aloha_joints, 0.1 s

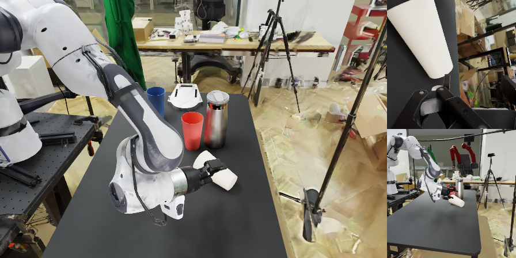R joints -14 48 -5 -97 98 119 -28, 736 -53 133, 59 70 -40, 54 2 84, 70. Camera 744 -618 717, -12 79 -60, 99 15 1
[-0.245, 0.846, -0.090, -1.688, 1.703, 2.072, -0.495, 0.81]

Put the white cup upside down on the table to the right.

[-0.046, 0.849, -0.236, -1.513, 1.249, 2.144, -0.184, 1.00]
